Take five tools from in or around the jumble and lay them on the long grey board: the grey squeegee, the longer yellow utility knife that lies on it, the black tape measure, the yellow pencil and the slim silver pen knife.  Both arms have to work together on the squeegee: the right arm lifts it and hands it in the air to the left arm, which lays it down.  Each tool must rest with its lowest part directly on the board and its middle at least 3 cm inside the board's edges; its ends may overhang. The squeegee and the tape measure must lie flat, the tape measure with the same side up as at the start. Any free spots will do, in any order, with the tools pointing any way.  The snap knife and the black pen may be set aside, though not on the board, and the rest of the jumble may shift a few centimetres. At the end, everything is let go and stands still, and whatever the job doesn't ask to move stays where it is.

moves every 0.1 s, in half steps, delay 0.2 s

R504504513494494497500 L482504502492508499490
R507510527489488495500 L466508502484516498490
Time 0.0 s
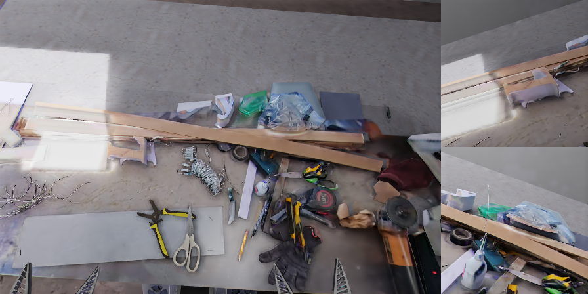C568 R555630235498535594595471513119e569594074 L423632233499536593595529490116e391580076

R512508546485480490500 L456512500480520497484
R515510558481474490500 L453514502480522496489
R518508565479474487500 L449516504480520496484
R520508569480474485500 L453514504480522497489
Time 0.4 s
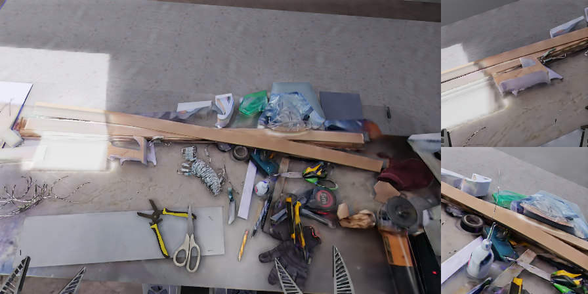C568 R557635243487549586590469531119e579605090 L414634233513548586593524472094e388577077

R522506569482472486500 L455512506480522497484
R526506568482472486500e613468643 L455512506478522497489
R530508562480472485500e605438628 L453512506478524497483
R537510557478472485500 L455512508480524497488
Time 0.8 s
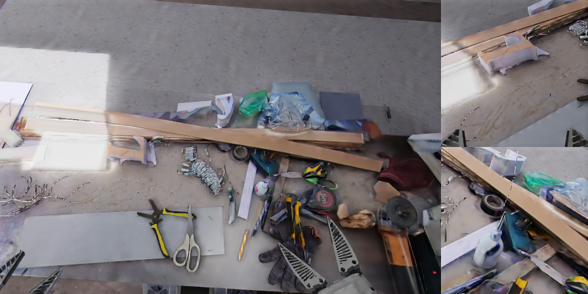C568 R560638254476561576581469551119e596609115 L405636233526559577588518457074e380573084

R540508553480472485500 L455512508480524497484
R542508550480472485500 L455508508480524497490
R545514540478472485500 L457508509482522500487
R554512539478472485500 L463508507484520500491
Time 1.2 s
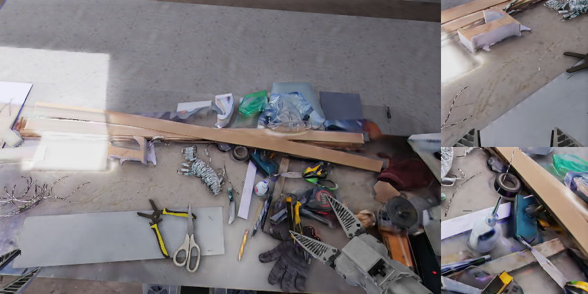C568 R568643264468577556564474573119e612592139 L394639233540569560579506439049e369566099

R558512536478472485492 L473506507488516500491
R562506532480472485492e509432588 L477504507490512501495
R569502531482472484493e494492592 L487502504496506499500
R575482542484470486500e476538610 L498500504
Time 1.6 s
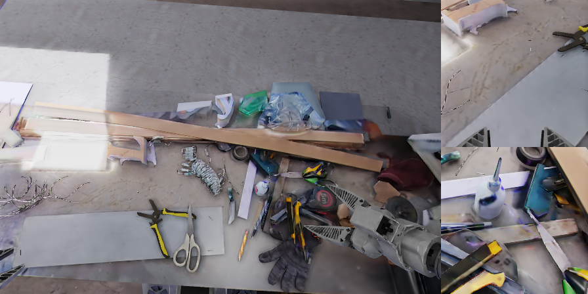C568 R577650266466587536549483586111e616580152 L389640234546573550573500432038e365562108

R558466548489476489500e478534594
R553472545487472490500e473518605
R549470546487472490500e481476604
R547468544489476491500e488448591
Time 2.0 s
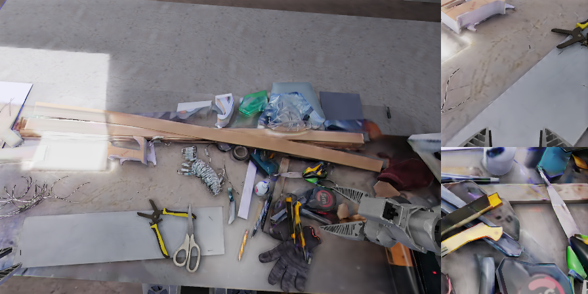C568 R587654267468592521536491593107e615580164 L388640234546573550573500431038e364560111

R549462542491478489494e492430580 Le498490504
R549458542495482489494e491424569 Le498490504
R547456540497484492500e491426559
R536454537501488494500e492440545
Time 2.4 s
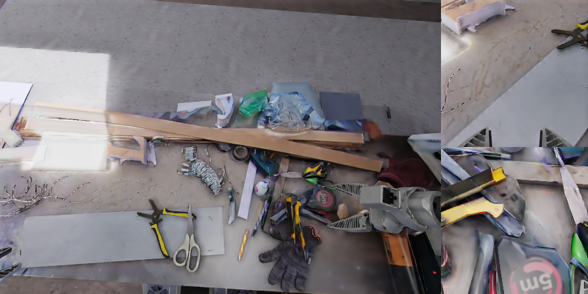C568 R593657269470595509525499597101e613575175 L388640234546573549573500431038e364560111

R527454538502490496500e491450537
R514458536504494499500
R507476523502496498500
R505490511500496498500
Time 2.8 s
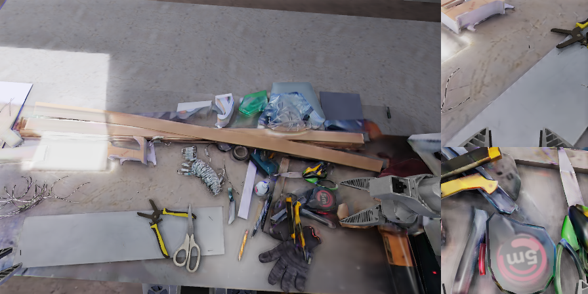C568 R598653272472596506520499598101e611569181 L389640234547573549573500431038e364560111

R505494507498494500500
R505498505496494499500
R504488513
R499490510
